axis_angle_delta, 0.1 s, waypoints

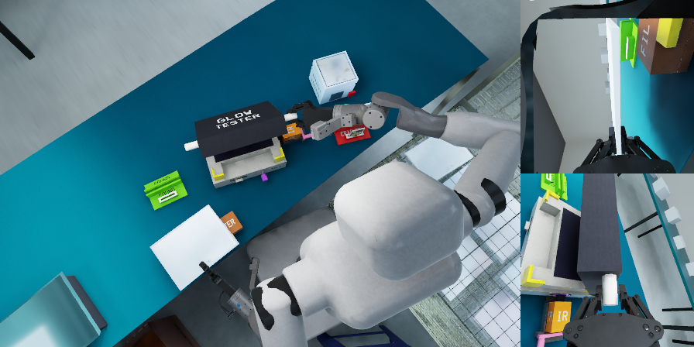R 444 -57 267, 54 71 -45, 70 -9 71, 23. L 166 385 94, 92 39 -3, -3 0 -100, 5. Camera 64 237 1263, 24 -12 -96, -43 -90 1

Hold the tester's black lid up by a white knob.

right position: 0.0 0.0 0.0; rotation: 0.13 -0.54 -0.83 0.6; gripper: 2.3
left position: 2.2 -2.6 1.6; rotation: 0.07 -0.47 -0.88 3.3; gripper: 0.0
